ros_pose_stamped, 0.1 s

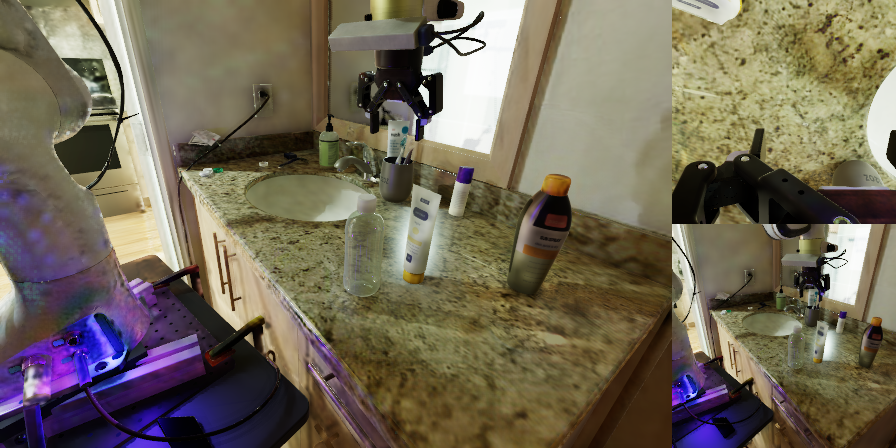R 480 -190 215, 12 0 -99, -6 100 -1, 88. Camera -17 -506 327, 66 61 -45, 68 -73 2
pose: {position: {x: 0.4800, y: -0.1902, z: 0.2146}, orientation: {x: -0.029, y: 0.998, z: -0.001, w: 0.059}}
gripper: {position: 0.0876}

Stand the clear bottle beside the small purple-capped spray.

pose: {position: {x: 0.3785, y: -0.2193, z: 0.2072}, orientation: {x: 0.089, y: 0.990, z: -0.008, w: 0.110}}
gripper: {position: 0.0880}
